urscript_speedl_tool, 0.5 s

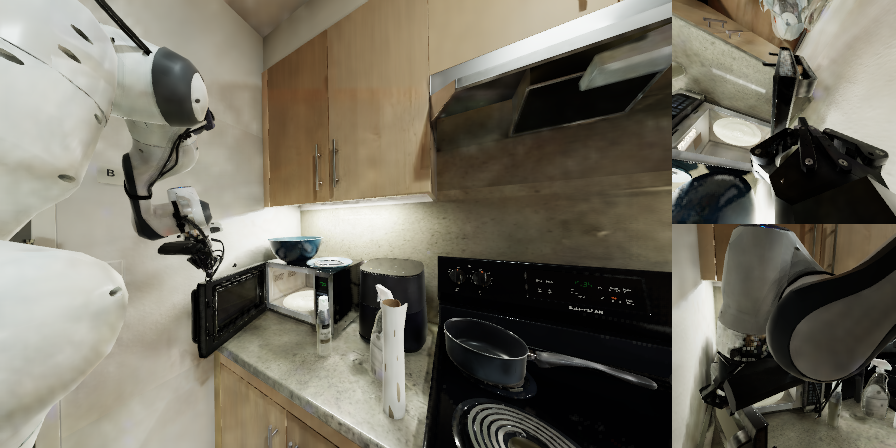R -503 194 745, 3 93 36, -100 0 10, 0. Camera 483, 0 0 100, 100 2 0

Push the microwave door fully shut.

speedl(in_tool([0.024, -0.107, 0.031, 0.03, -0.06, 0.06]), a=5)
rq_move(255)
